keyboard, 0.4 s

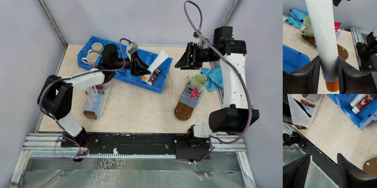R 192 549 467, -70 59 41, 71 63 31, 47. L 47 599 480, 100 -1 1, 0 -27 -96, 28. Camera 874, 2 87 49, 100 -2 0

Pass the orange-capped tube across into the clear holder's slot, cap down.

R> a5 r1 w2 q1 j1 z3 L> r1 x28
